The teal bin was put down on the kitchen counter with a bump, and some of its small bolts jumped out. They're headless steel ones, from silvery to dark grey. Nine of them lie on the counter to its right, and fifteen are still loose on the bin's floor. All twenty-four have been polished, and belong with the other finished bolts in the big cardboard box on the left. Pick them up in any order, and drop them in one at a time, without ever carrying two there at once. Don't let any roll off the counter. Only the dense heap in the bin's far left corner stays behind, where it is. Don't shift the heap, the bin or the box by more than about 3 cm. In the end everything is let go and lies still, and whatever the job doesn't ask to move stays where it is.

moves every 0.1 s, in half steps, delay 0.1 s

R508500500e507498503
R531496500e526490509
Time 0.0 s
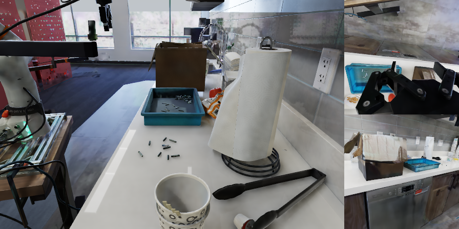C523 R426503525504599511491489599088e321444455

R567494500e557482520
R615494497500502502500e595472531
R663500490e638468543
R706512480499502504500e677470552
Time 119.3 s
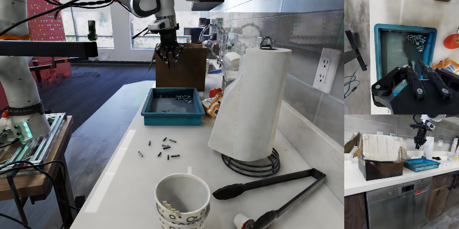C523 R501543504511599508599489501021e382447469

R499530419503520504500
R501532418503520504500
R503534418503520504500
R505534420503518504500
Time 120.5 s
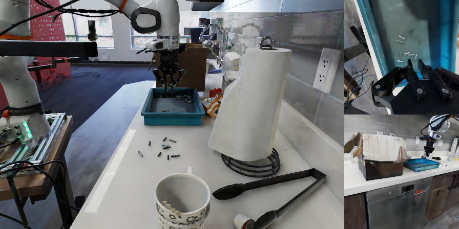C523 R498562465500600501597500477021e387449464

R519556439501508496500
R520546454501506496500
R518540468501504496500
R518534478501504496500
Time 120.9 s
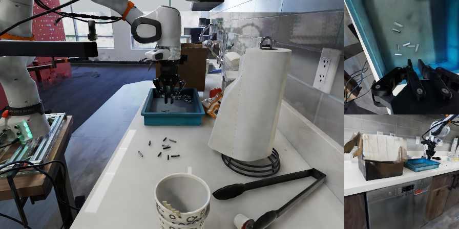C523 R498570456498600500596502473021e392452463

R520530486503502493500
R520526488503502493500
R520522488503502493500
R518520488503502493500
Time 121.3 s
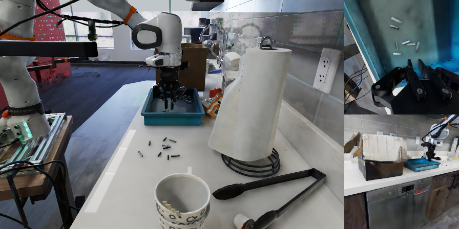C523 R498575454497600499596502471021e394453463

R518518488501502494500
R518518488
R516516489
R517510491503500493500
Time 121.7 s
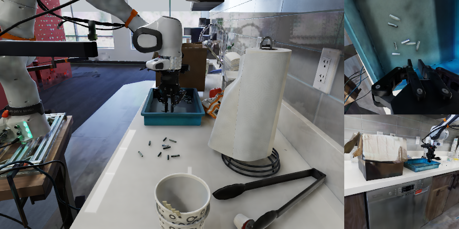C523 R499578453497600499595502470021e396454463

R517506493503500493500
R517500495503500493500
R517498495503500493500
R518498497503500493500
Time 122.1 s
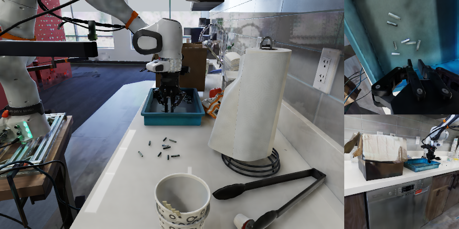C523 R498579452497600499595503470021e396455463

R518498497503500493500
R513498495
R510500498
R506500499
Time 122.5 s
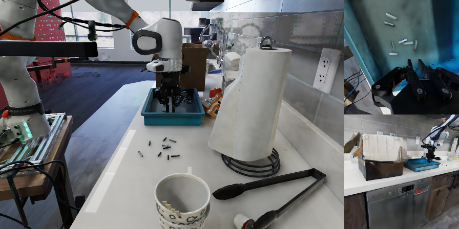C523 R500579452499600500595501470021e397455463

R502500502
hold
hold
hold
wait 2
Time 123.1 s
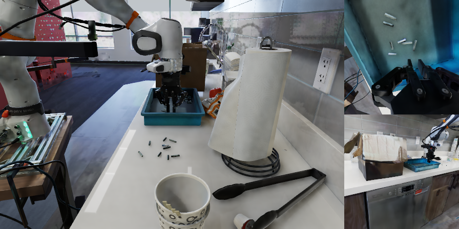C523 R501579452500600500595500470021e397455463

hold
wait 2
R510520519
R520538539500498500500
R522546539
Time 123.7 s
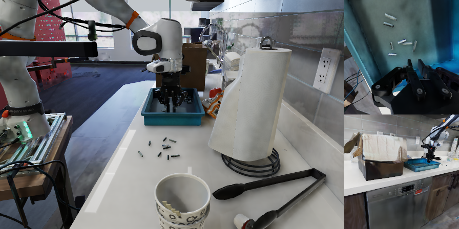C523 R501580453500600500596500470021e397455463

R520548531
R515540517
R513530506
R511516504
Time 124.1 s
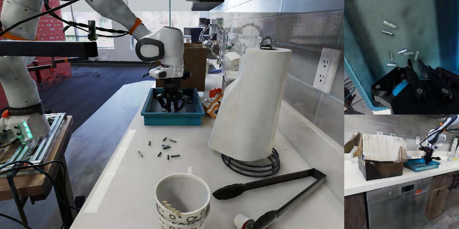C523 R502586457500600500596500472021e401458466

R509508504
R507504505
R507504503
R507504503
R507504505
R505504503500502500479
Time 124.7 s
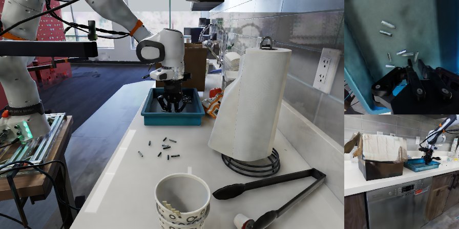C523 R503587457500600500596500472021e402459466

R505502503500502500479
R502502502500500500483
R498502498500500502493
R496482499
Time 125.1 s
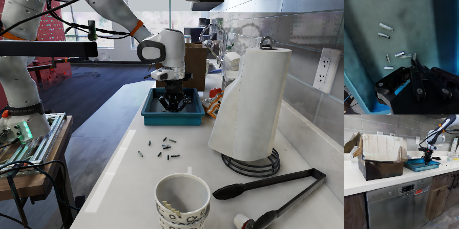C523 R504588457500600500596500471005e402459466

R496462501
R496428521
R491396540500498500496
R485372572502496500496
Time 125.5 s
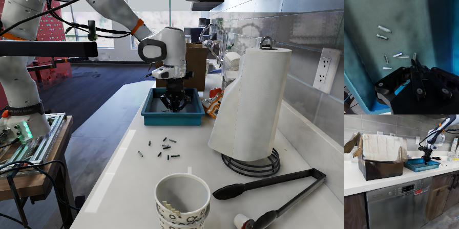C523 R506585459501600501596499471005e401459466

R477360596502496498496
R471362615504494497496
R468372622504494497496
R466384624503494495496
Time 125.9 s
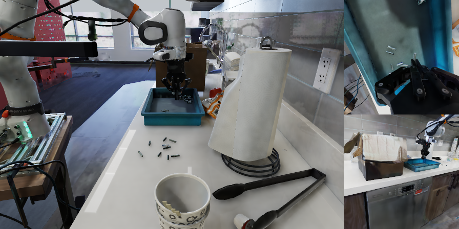C523 R507568473505600504596496472005e394454467

R468392622503494495496
R470398622503492493496
R472402621505492493496
R474402621504492491496
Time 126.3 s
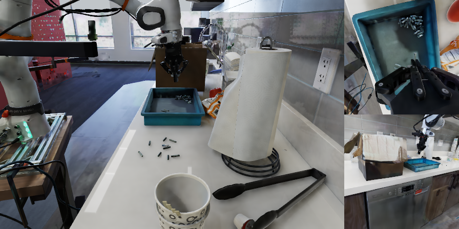C523 R506554495510599509597493475005e388450470

R474402621504492491496
R474402621504492491496
R476404621504492489496
R476404621504492489496
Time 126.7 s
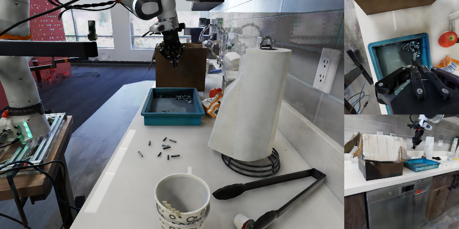C523 R506541516516598514597487479005e384448472

R477404618504492489496
R482404619504494489496
R484406619502494489496
R485416603500494490496
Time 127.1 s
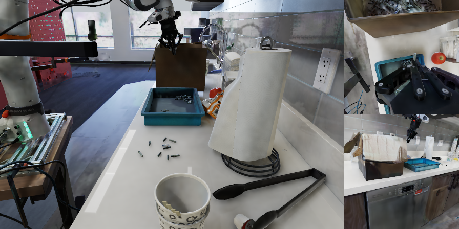C523 R504528537522595520596481481005e381448475

R488428590499496492496
R492440577499496494496
R497460549
R499470551497498496496
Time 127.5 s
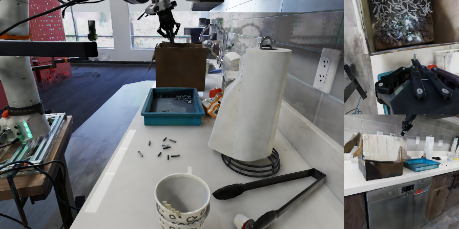C523 R503517552527593524596477483005e381448477

R499474559497498496496
R497474572497498494496
R496476586497496494496
R498480586497498494496
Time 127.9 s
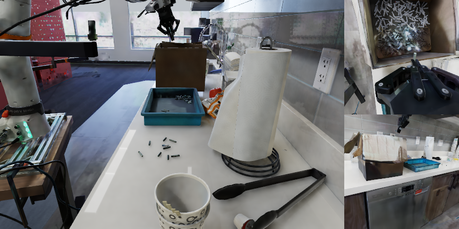C523 R503514562529592526595475484005e382450480

R500486577497498494496
R503490560495498495496
R503492548495500497496
R503492538
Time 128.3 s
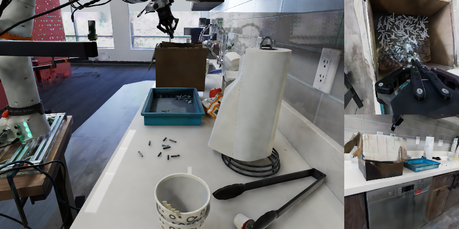C523 R502513574531591528595472485005e385452485

R502492530495500497496
R500492522495500497496
R497492519493500497496
R497492517493500497496
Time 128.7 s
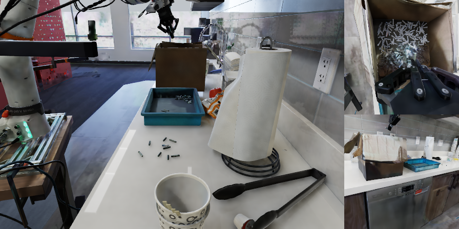C523 R503513580532591528595472485005e387455488

R497492517
R497494515
R496494511
R495494505
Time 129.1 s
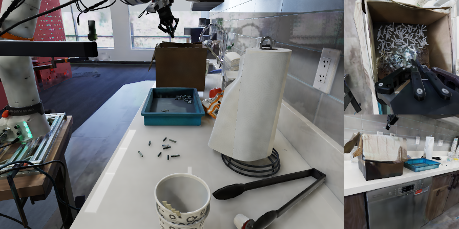C523 R503512583533590528594471485005e388456489

R494494499
R493494495
R493494493
R493494493
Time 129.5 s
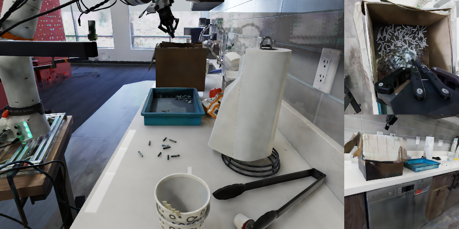C523 R503512584533590529594470485005e388456490

R493494493
R493494495
R495494495
R499498494
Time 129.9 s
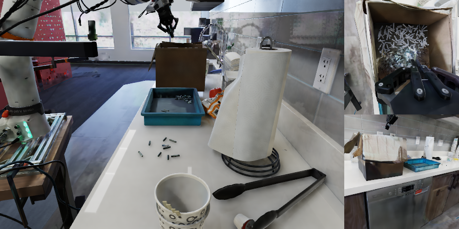C523 R502512584532591526594470486005e388456490

R501500494
R501500496
hold
hold
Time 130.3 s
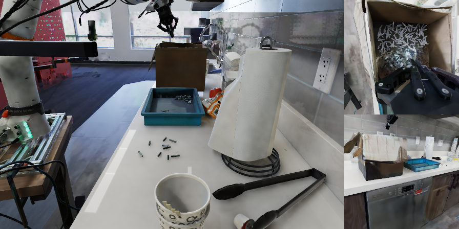C523 R503512583533591525594470486005e388456490

hold
hold
R497500493500498502514
R497500484500498502512
R494500456499498504511
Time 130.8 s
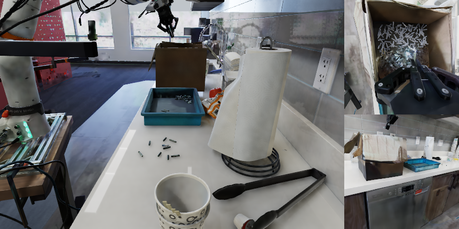C523 R503512583533591525594470486011e388456490

R489500429497498507500
R482504406495496507500
R475506391498496509500
R468510392498496509500
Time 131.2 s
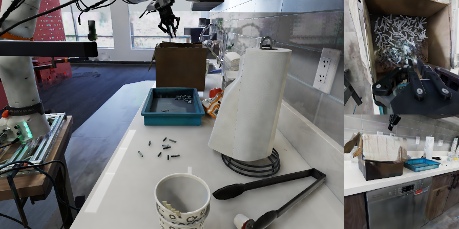C523 R504512575532592522595471486017e387455488

R464518395500494508500
R460528398500494510500
R460532404500494510500
R462540405500494508500
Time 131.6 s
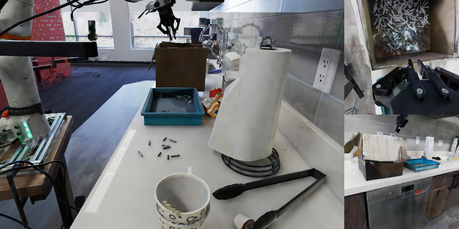C523 R503514560528594520596474487017e383451482

R464544407500494508500
R465544413499494506500
R467544413501494506500
R469544412501496506500
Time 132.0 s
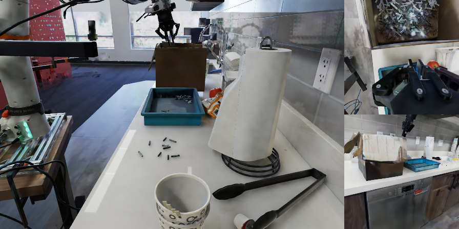C523 R501521547524596516597478488017e380448478

R472542418503496504500
R474544417501496504500
R474544417501494504500
R475542421503494504500
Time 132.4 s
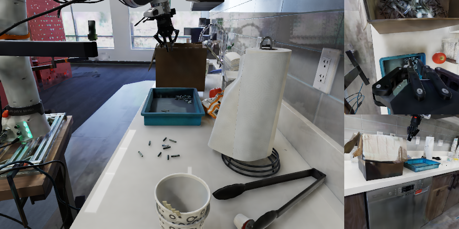C523 R499527534519597513598482489017e378446474

R477542419503494504500
R478542417503494504500
R479540421503496504500
R479542421502496502500
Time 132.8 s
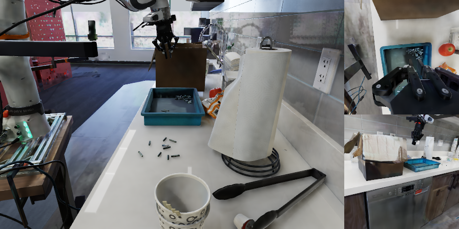C523 R497534521515598510599486490017e377445471

R479542421502496502500
R477540423502494502500
R477540421500494502500
R479540421500494502500
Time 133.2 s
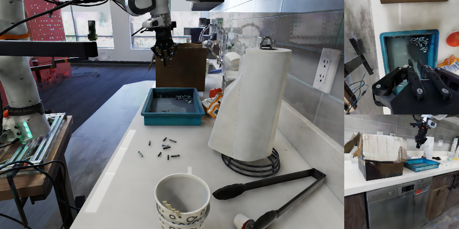C523 R495541509511599507599490490017e377445469

R480540424502496502500
R481542422502496502500
R483542420500496502500
R484540424
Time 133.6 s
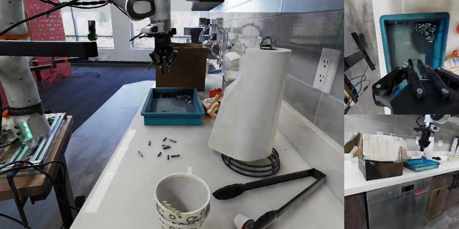C523 R494547496507600505599494491017e377445467

R486544423500494500500
R485548421500494500500
R486548425
R490554425500494500500
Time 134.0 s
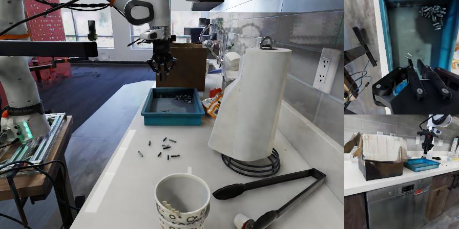C523 R491553484503600503600497491017e378445466

R492558424500496500500
R495560428500496500500
R497568429500496498500
R498570435500494498500
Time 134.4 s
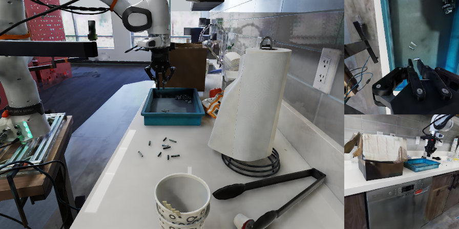C523 R489561473501600501600500491017e380446464

R498568445
R498556458500494498500
R501550471
R503542483
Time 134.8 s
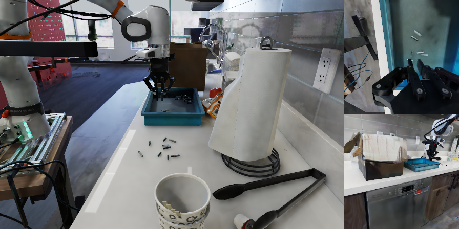C523 R488569464499600500600501492017e383447464

R504540489503496495500
R504536491
R502532491503496495500
R502528491503498495500
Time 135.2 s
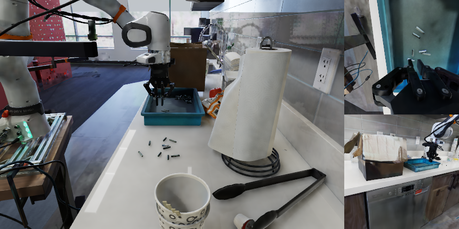C523 R488574462498600499600502493017e386448464

R503526493503498495500
R503526493503498495500
R503524493503496495500
R503520495505496495500
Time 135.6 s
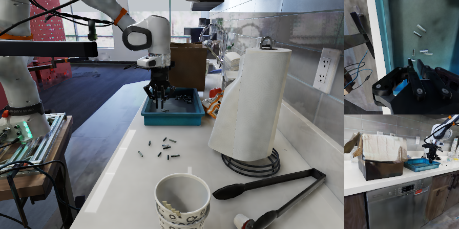C523 R488577461497600498600502492017e387449464

R503514495505496495500
R504510497505498495500
R504508499505498495500
R504508501505498495500
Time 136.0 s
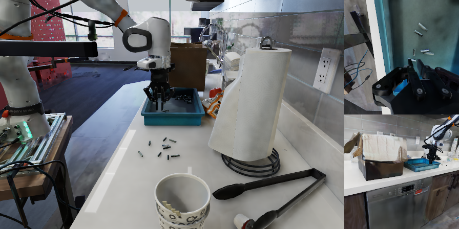C523 R488578461497600498600503493017e388450464

R504508501505498495500
R502508500503498495500
R500506500
R499502504
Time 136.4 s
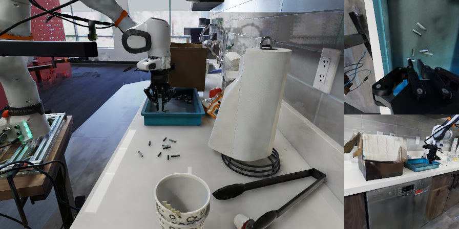C523 R489579460499600499600501493017e388450464

R499500506
R499498504
hold
hold
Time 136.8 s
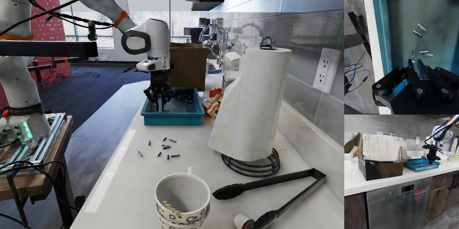C523 R489579461500600500600500494017e388450464

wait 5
R501510508
R503520514
R506528519
R508534519
R509534515
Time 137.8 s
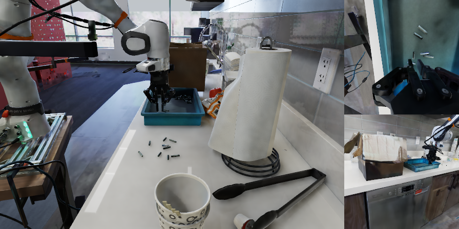C523 R489581462500600500600500494017e389450464

R510532508
R509530504
R509530504
R509528502
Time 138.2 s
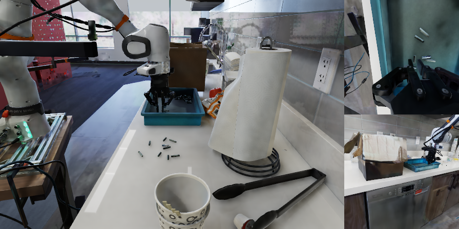C523 R489584463500600500600500495017e391451465

R509528502
R509522502
R509516502
R507512503
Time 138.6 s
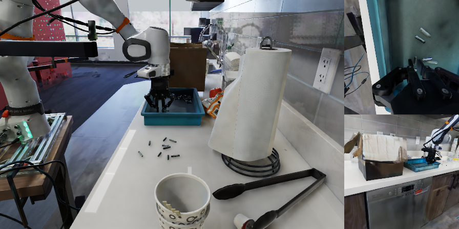C523 R489586463500600500600500494017e392452465

R509510502
R507508503
R507506503
R507504503
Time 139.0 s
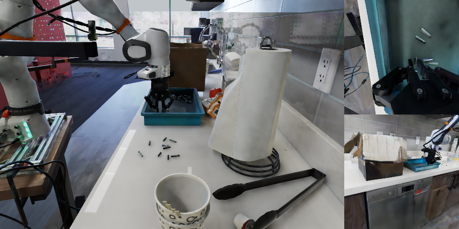C523 R489587463500600500600500494017e393452466

R507502503
R507502503
R505502503
R502502502
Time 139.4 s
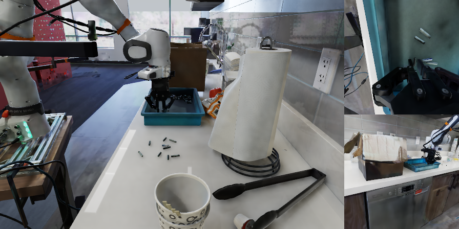C523 R490587464500600500600500494017e393453466

hold
hold
hold
hold
R498502498500498500483
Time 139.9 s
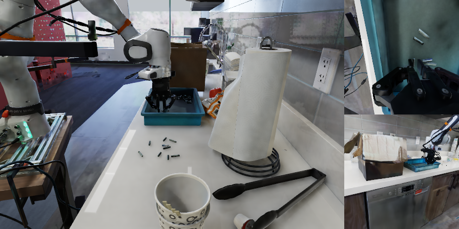C523 R490587464500600500600500494017e393453466

R498500498500498500483
R498502498500498502487
R496500499500500502495
R496482499
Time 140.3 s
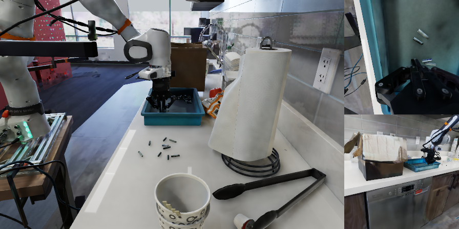C523 R490588464500600500600500494005e393453466

R496464499
R499428514500498500496
R500392531502496500496
R501364561504494497496
R499348580505492495496
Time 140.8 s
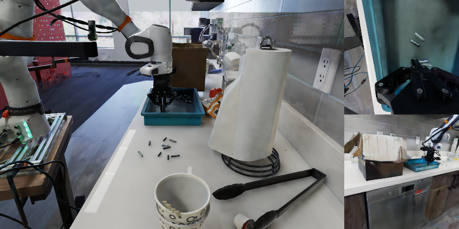C523 R492582467500600501600500495005e391452466

R496350596505488493496
R493360605504486491496
R494374611504486489496
R495384613504484489496
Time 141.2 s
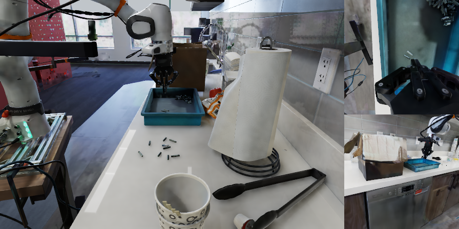C523 R494563483504600505600496501005e383447467

R497392615502484489496
R499396614504482489496
R503398615504482487496
R503398615503482485496
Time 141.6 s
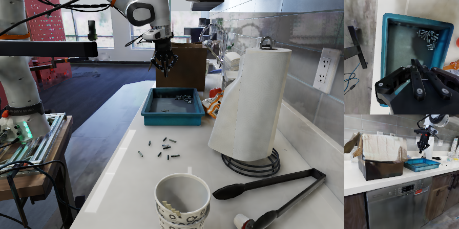C523 R495550503510599510599490510005e379446468

R503398615503482485496
R504398617503482485496
R505398615503480485496
R507398615503480483496
